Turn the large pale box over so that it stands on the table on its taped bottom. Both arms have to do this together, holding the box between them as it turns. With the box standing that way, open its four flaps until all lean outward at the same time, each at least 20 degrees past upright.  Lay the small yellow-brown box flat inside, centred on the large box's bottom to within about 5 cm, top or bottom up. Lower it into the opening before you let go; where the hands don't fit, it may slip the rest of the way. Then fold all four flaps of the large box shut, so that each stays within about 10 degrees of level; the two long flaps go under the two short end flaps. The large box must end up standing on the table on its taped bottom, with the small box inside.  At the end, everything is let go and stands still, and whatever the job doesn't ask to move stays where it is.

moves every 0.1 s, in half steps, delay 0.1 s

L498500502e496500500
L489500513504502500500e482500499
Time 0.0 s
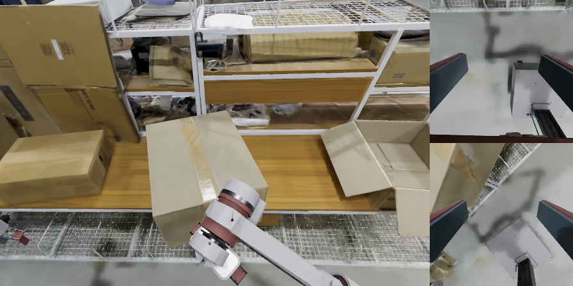C545 R497648302502595531571521432079e571603246 L306715335502600501600498494079e301709291 E500532

L479504521508502500500e464500496
L472504530510500497500e446500493
L464504536512500497500e429498490
L456504541514502497500e415494485
L452502541516502497500e401490480
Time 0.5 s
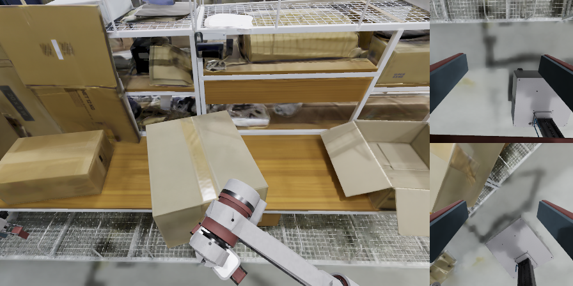C545 R498648302502595531571521432079e571603246 L300716343504599510600496493079e289708289 E500532

L450498539516500495500e390484474
L452494535516502493500e382474467
L454488531515502491500e375464461
L455482523513500489500e373454453
L461476514511500485500e373442448
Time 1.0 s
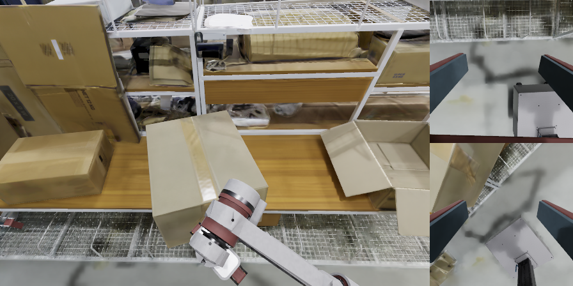C545 R498648302502595531570521432079e571603246 L290715353513596524599489491079e260702280 E500532

L468468506509498483500e374428441
L478462497507496482500e380416437
L481456487505496480500e390406430
L489448481503494478500e395392426
L495440478501488476500e407380425
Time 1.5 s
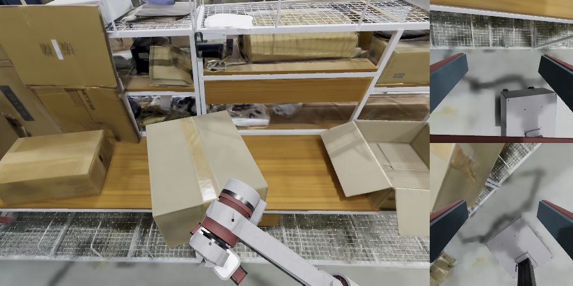C545 R498648302502595531570521432079e571603246 L287705353531590531595470492079e229682264 E500532

L501434476498486474500e421372423
L505428476496484474500e437366424
L509422477496480472500e454360427
L511418483496476472500e468358428
L510420491494474474500e484358437
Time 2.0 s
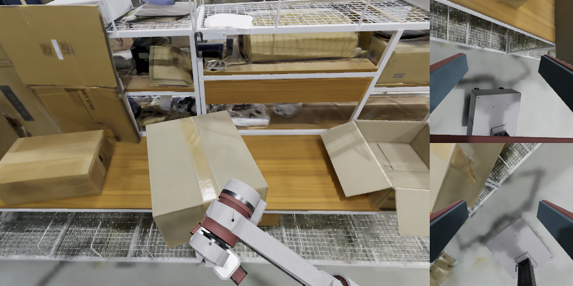C545 R498648302502595531570521432079e571603246 L291687346550579535583445508079e212648245 E500532

L512418499495472476500e499362444
L510420507497472476500e509362447
L509414512499470476500e521370447
L503434518497470482500e528386462
L503434520499472484500e532396466
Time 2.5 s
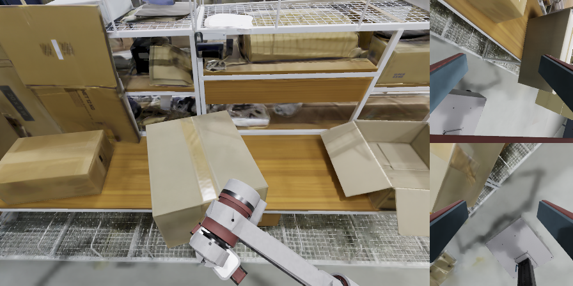C545 R498648302502595531570521432079e571603246 L295665348557568547561427530079e212614231 E500532

L499438522501474486500e536406470
L499448522501476488500e537420476
L497454522501480490500e533436482
L495464518502484492500e527448486
L495474512502488496500e521464489
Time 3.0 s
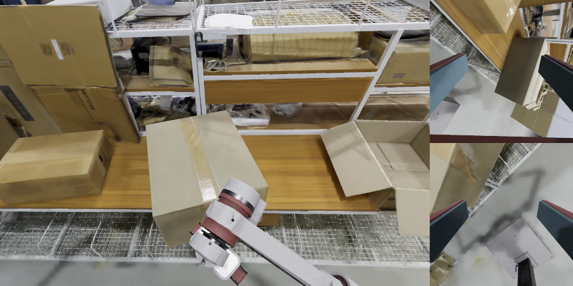C545 R498648302502595531571521432079e571603246 L295652353554560559542420543079e220594225 E500532

L498484506502494498500e514478493
L498490504e506490496
L500494502
L500494502
L500494502
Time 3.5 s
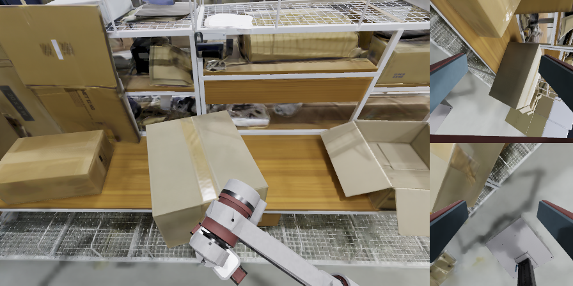C545 R498648302502595531571521432079e571603246 L295650355553559561539419545079e223589224 E500532

L500496500
L500496500
L500496502
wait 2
Le518474497
Le536450498
Le542444499
Le548440501
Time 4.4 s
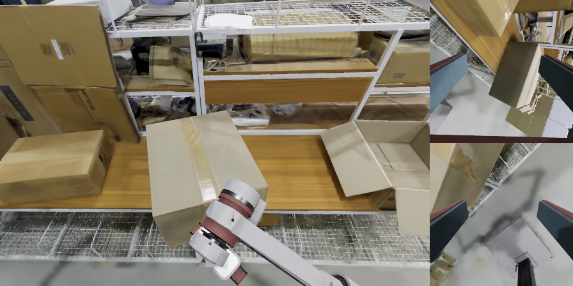C545 R498648302502595531571521432079e571603246 L296649354553559561539419544079e227584223 E500532

Le548444503
L494500504e534452504
L496498504e520460505
L498496504e514460507
L498494502e512462507
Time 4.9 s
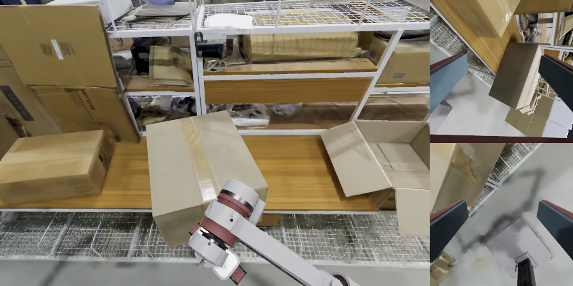C545 R497648302501595531571521433079e571602246 L295649355553559561539419544079e232576224 E500532

Le506468508
Le500474508
R500506500 L500506500e497478510
R500504500 L500506500e495478510
R500508500 L500508500e493480512
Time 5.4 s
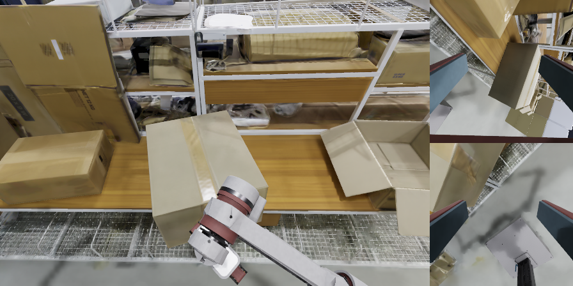C545 R497647302502595531571521433079e572598246 L294648355552559562539419544079e232570225 E500532

R500506498 L502506498e493480510
R500510500 L500508500e493482512
R500506500 L500506500e493482512
R500508500 L500510500e491482515
R500508498 L500508498e491482513
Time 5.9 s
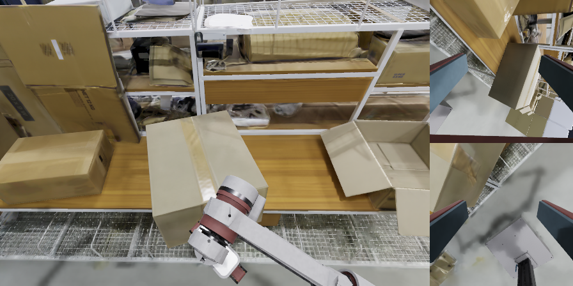C545 R497647302502595531571521433079e573594246 L294647355552559562539419544079e231566227 E500532

R500510500 L500508500e491486513
R500510500 L500510502e489484517
R500508498 L502510498e489482515
R498510500 L500510500e487482517
R500508498 L500508500e489482517
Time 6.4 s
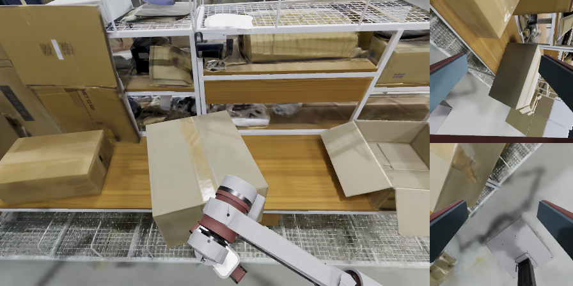C545 R497647302502595532571521433079e575590245 L295647355552559562539419544079e229562230 E500532

R500510498 L500510500e489486515
R500512500 L500512500e487484519
R500510500 L500510498e487482519
R500510500 L500510500e487486517
R500512500 L500512500
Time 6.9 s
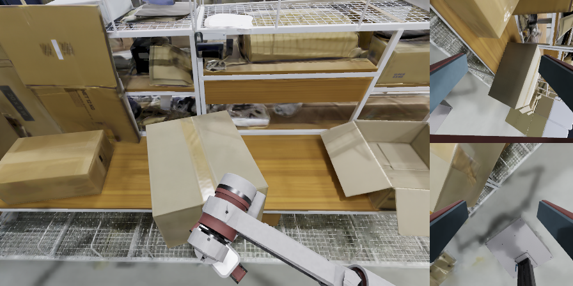C545 R497646302502595531571521432079e576586245 L294647355552559562539419544079e228557232 E500532

R500510498 L500512498
R500512500 L500512500
R500512500 L500510500
R500508500 L500508500
R500504500 L500504500
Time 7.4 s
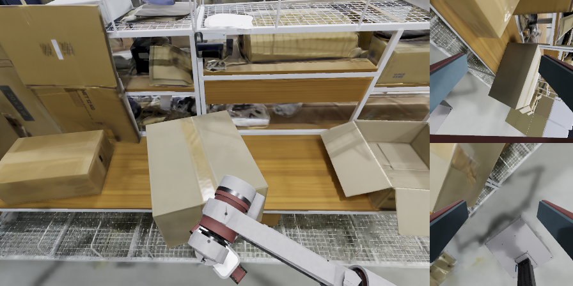C545 R497647302502595531571521432079e576584245 L295648355552559562539419544079e227557234 E500532

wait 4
L502500500e500500502
L508500502498502498500e500502506
L516498503496502496500e501504512
L522496507496504496500e501506518
L531496508494506494500e501508524
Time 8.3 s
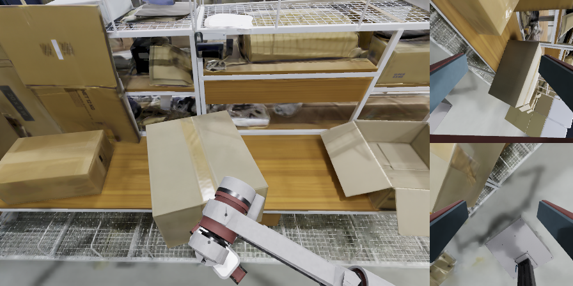C545 R497648302502595531571521433079e576585245 L297649355554559559538419545079e226558236 E500532

L537496508490506493500e500512528
L542496506488506493500e500516532
L546496505486508493500e500520536
L550494505483508491500e498524538
L550494503483506489500e498526538
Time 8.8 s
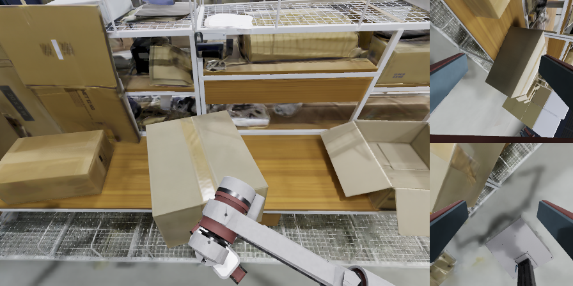C545 R497648302502595531571521433079e576585245 L308648356562562549536423552079e226562244 E500532

L550494499481506491500e498530538
L550492497479506491500e498534538
L550492495479506489500e496540540
L544490493477502489500e496544538
L538488492475500491500e494546534
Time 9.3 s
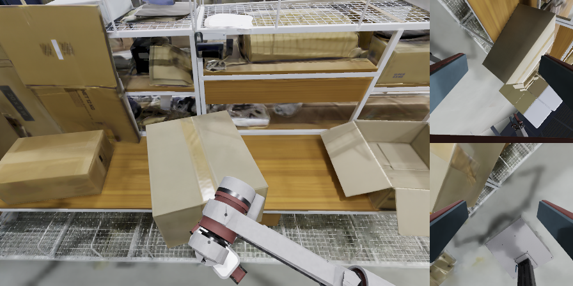C545 R497648302502595531571521433079e576585245 L321645355570563533531431565079e226571254 E500532

L533488490475500491500e494550532
L527486488473498492500e494554530
L519486487473496492500e494554526
L511484487476494493500e491556521
L501484488474492494500e491558517
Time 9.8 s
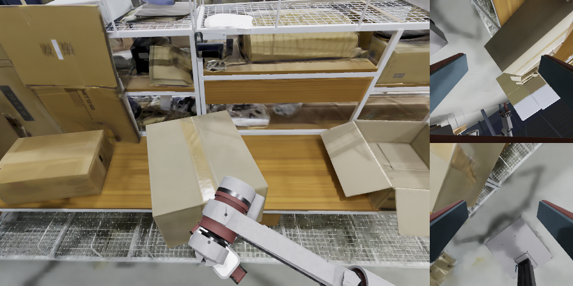C545 R497648302502595531571521433079e576585245 L328641352574564519525447581079e224584261 E500532

L493484488473490492500e491558513
L487484489474486494500e490556507
L479484487474486494500e490556503
L475486489476486493500e490552501
L467488490476484493500e490552497
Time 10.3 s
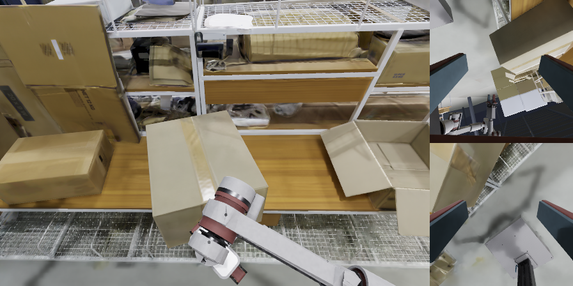C545 R497648302502595531571521433079e576585245 L325637348576564511512469594079e222599264 E500532

L465490490478484495500e492548494
L463492490480484495500e492544492
L463492490480486495500e493540490
L463494490482486495500e494534492
L467496492484488495500e493530490
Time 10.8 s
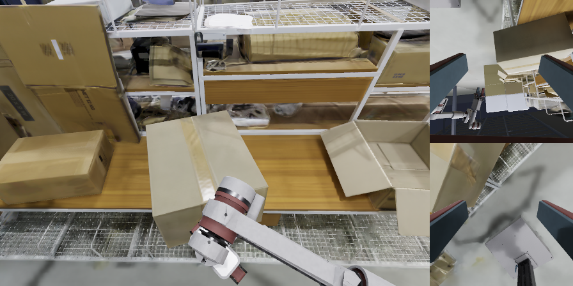C545 R497648302502595531571521433079e576585245 L315634345577563509497489599079e220611262 E500532

L469498492486490497500e496524492
L476498493488490499500e496520492
L484498495492492498500e498514494
L492500498e498508496
Le500502500
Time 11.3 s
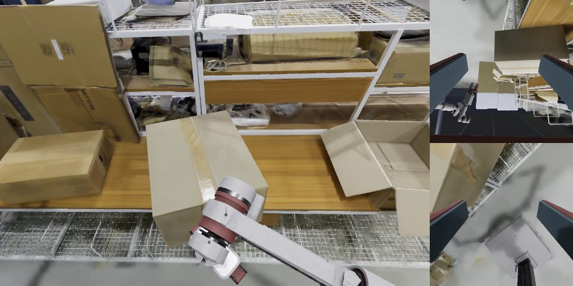C545 R497648302502595531571521433079e576585245 L309634343578562509489499599079e219616260 E500532

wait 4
B504497499
B507494499
B511490499
B514488499
B515487499
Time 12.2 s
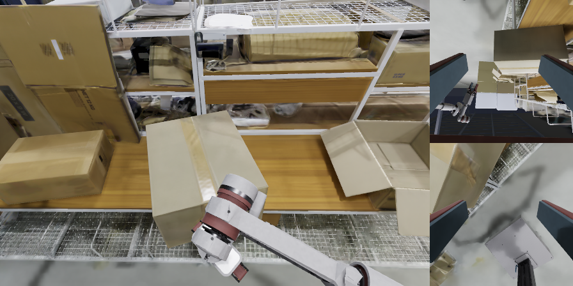C545 R499648303502595531571521433079e577585247 L310634344578562509489499599079e220616261 E500532

B515487499
B514486499
B514486499
B514486499
B514487499
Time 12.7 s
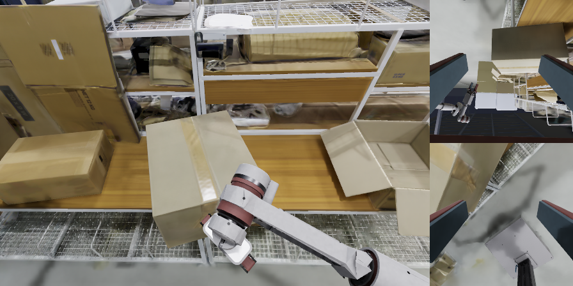C545 R503648307502595531571521432079e582585251 L315634349578562509489499599079e224616266 E500532

B515487499
B515487499
B515487499
B514487499
B514487499
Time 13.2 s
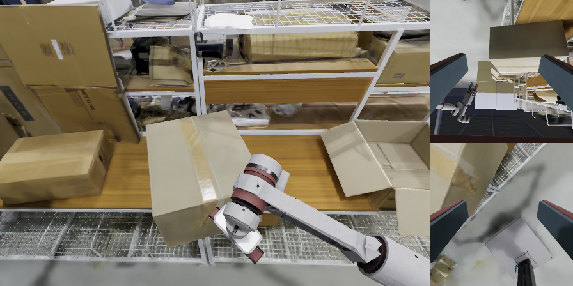C545 R508648312502595531570521432079e587585255 L319634353578562509489499599079e229616271 E500532

B514487499
B514486499
B515486499
B515486499
B515487499
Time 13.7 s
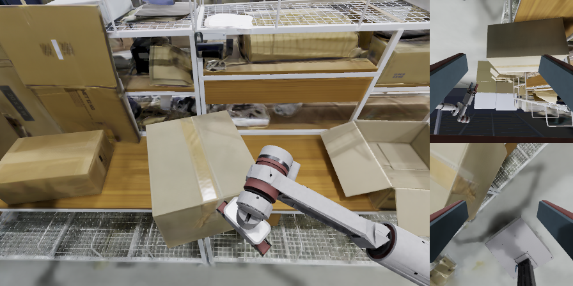C545 R513648316502595531570521432079e591585258 L324634358578562509489499599079e234616275 E500532

B514487499
B514487499
B514487498
B514487498
B515486499
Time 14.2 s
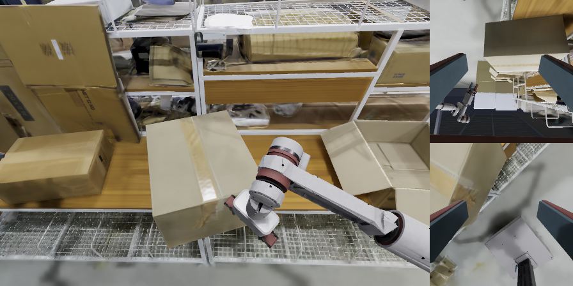C545 R518648320502595531570521432079e596585262 L329634362578562509489499599079e238616280 E500532

B515486499
B515486499
B515487499
B514487499
B514487499
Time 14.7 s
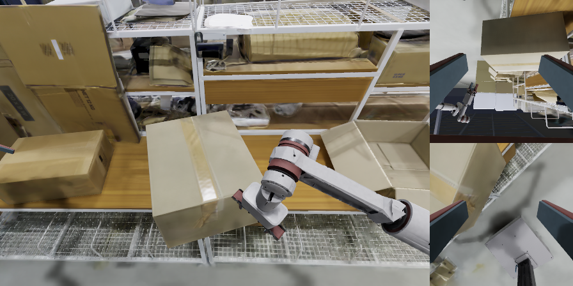C545 R522648324502595531570521432079e601585266 L334634367578562509489499599079e243616285 E500532

B514487499
B514487499
B515487499
B515486499
B515486498
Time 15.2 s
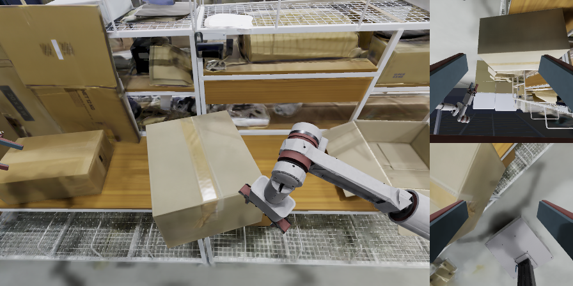C545 R527648328502595531570521432079e605585270 L339634371578562509490499599079e248616289 E500532

B514486499
B514487499
B514487499
B514487499
B515487499
